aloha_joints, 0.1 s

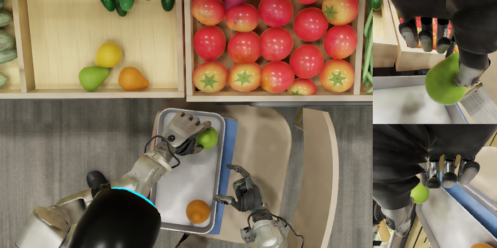R joints -8 -24 -14 -11 -9 10 52, 154 -131 330, -27 92 -30, -80 -3 60, 68, tips -16 -67 142, -15 -155 136, 5 -90 98, 16 -92 90, 31 -98 80. L joints -31 8 -38 -2 61 33 -6, 233 -43 298, -1 -52 -85, 100 1 -2, 35, tips -16 84 137, -16 132 134, -3 95 93, 11 99 86, 25 101 78. Camera 359 -71 1457, -10 7 -99, 39 -92 -10
[-0.544, 0.133, -0.656, -0.043, 1.073, 0.577, -0.098, 0.48, -0.016, 0.084, 0.137, -0.016, 0.132, 0.134, -0.003, 0.095, 0.093, 0.011, 0.099, 0.086, 0.025, 0.101, 0.078, -0.138, -0.419, -0.251, -0.201, -0.160, 0.172, 0.904, 0.95, -0.016, -0.067, 0.142, -0.015, -0.155, 0.136, 0.005, -0.090, 0.098, 0.016, -0.092, 0.090, 0.031, -0.098, 0.080]

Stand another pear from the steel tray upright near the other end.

[-0.546, 0.128, -0.650, -0.011, 1.059, 0.560, -0.067, 0.40, -0.016, 0.083, 0.138, -0.016, 0.132, 0.134, -0.003, 0.095, 0.093, 0.011, 0.099, 0.086, 0.025, 0.101, 0.078, -0.138, -0.419, -0.251, -0.201, -0.160, 0.172, 0.904, 0.92, -0.015, -0.068, 0.142, -0.015, -0.155, 0.136, 0.005, -0.090, 0.098, 0.016, -0.092, 0.090, 0.031, -0.098, 0.080]
